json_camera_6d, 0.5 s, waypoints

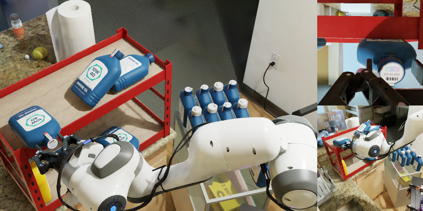R -309 105 1147, -60 -36 71, -78 46 -43, 63. Camera 1315, 0 -70 -72
{"arm": {"position": [-0.309, 0.105, 1.147], "rotation": [0.174, 0.814, 0.554, -0.778, 0.459, -0.430], "gripper": 0.063}}

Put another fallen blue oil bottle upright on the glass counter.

{"arm": {"position": [-0.306, 0.103, 1.147], "rotation": [0.173, 0.810, 0.561, -0.778, 0.461, -0.426], "gripper": 0.023}}
